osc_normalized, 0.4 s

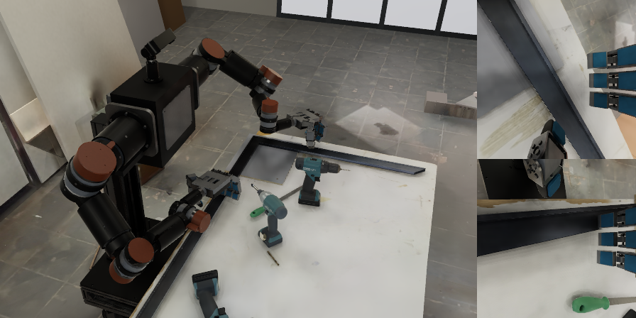R 237 -60 38, 0 1 -100, -71 -70 0, 84, tips -100 -51 144, -127 -152 145, -100 -170 142, -71 -184 139. L 530 465 59, 2 -4 -100, 3 100 -4, 57, tips -101 60 139, -110 132 141, -82 146 139, -51 155 133. Camera 871 -1475 1294, -28 78 -56, 94 34 0

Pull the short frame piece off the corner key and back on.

[0.000, 0.000, 0.000, 0.000, 0.000, 0.000, -0.23, 0.000, 0.000, 0.000, 0.000, 0.000, 0.000, 0.000, 0.000, 0.000, 0.000, 0.000, 0.000, -0.013, -0.005, -0.007, 0.090, 0.017, -0.040, 0.20, 0.000, 0.000, 0.000, 0.000, 0.000, 0.000, 0.000, 0.000, 0.000, 0.000, 0.000, 0.000]
